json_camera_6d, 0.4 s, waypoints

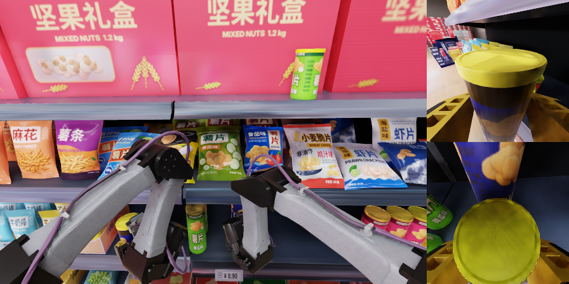R 107 360 776, 11 12 99, 99 2 -12, 62. L -254 299 632, -72 -9 69, 68 -30 67, 68. Camera 385, -2 -91 -40
{"right": {"position": [0.107, 0.360, 0.776], "rotation": [0.039, -0.992, 0.117, 0.993, 0.025, -0.118], "gripper": 0.062}, "left": {"position": [-0.254, 0.299, 0.632], "rotation": [-0.147, -0.949, -0.281, 0.677, -0.303, 0.671], "gripper": 0.068}}

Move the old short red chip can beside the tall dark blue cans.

{"right": {"position": [0.108, 0.362, 0.776], "rotation": [0.038, -0.992, 0.120, 0.993, 0.023, -0.119], "gripper": 0.093}, "left": {"position": [-0.254, 0.299, 0.632], "rotation": [-0.146, -0.948, -0.282, 0.676, -0.304, 0.671], "gripper": 0.057}}
